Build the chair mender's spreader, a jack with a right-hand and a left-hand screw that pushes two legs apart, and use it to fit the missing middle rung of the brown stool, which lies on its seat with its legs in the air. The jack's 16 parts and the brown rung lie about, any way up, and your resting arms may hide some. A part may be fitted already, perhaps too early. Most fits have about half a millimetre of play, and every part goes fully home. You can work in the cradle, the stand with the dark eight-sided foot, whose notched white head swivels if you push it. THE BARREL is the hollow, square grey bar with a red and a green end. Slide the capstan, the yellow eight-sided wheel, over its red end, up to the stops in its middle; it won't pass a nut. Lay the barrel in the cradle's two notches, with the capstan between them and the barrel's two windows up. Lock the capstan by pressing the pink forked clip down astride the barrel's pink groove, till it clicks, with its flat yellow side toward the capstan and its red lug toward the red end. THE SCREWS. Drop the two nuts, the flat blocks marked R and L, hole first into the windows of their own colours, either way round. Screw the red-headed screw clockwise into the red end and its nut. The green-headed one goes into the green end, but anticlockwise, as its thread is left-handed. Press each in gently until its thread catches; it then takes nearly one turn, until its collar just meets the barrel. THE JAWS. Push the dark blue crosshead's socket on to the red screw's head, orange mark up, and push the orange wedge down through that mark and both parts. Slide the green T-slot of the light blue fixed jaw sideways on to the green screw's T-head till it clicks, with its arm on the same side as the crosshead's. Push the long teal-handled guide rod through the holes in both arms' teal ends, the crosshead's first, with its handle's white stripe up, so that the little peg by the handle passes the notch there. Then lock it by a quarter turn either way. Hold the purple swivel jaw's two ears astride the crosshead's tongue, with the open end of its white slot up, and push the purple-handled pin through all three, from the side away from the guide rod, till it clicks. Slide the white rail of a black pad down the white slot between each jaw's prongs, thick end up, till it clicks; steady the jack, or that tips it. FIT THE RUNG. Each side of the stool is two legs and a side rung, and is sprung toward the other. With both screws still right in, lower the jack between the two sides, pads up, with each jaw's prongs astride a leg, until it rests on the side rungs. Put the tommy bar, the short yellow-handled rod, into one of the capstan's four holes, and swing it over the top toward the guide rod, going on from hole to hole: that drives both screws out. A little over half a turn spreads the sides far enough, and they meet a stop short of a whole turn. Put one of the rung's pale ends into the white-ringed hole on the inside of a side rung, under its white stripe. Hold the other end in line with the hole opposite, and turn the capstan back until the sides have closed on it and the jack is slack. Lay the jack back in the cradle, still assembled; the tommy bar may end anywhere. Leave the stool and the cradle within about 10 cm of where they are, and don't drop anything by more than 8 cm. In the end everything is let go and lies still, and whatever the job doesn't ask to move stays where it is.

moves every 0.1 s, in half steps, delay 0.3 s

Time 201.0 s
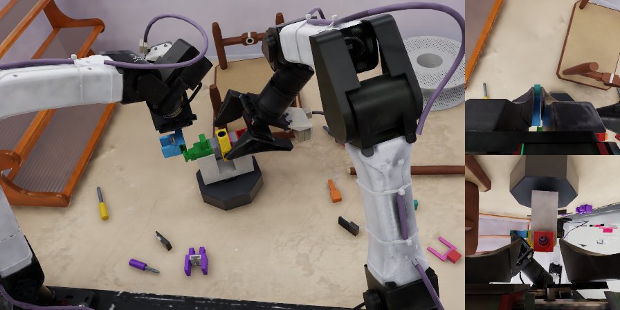C547 R474646396437577486526504404085 L447645415481567572597501524014

R497514485492502499500
R497514485490502498500
R497510485492502499500
R496504491
